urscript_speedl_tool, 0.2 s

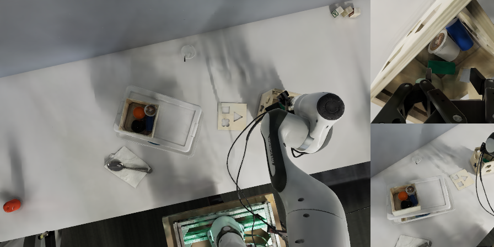R 412 865 101, 13 99 11, -52 -3 85, 61. Camera 963, -1 100 4, 100 1 0

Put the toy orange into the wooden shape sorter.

speedl(in_tool([0.001, 0.001, -0.126, 0.01, 0.02, 0.00]), a=5)
rq_move(79)
